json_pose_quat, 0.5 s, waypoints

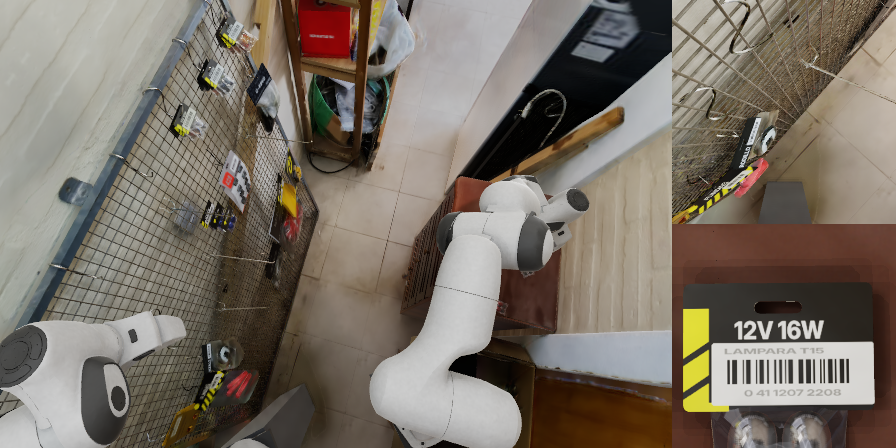R 210 -853 45, 0 1 -100, -100 -2 0, 55. L 321 233 501, -2 0 -100, 1 -100 0, 78. Camera 169 -118 1219, 29 -13 -95, -44 -90 -2
{"right": {"position": [0.210, -0.853, 0.045], "rotation": [0.002, -0.715, 0.699, 0.003], "gripper": 0.055}, "left": {"position": [0.321, 0.233, 0.501], "rotation": [0.002, -1.000, -0.004, 0.008], "gripper": 0.078}}

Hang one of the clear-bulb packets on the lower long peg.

{"right": {"position": [0.212, -0.863, 0.012], "rotation": [0.003, -0.717, 0.697, 0.002], "gripper": 0.056}}
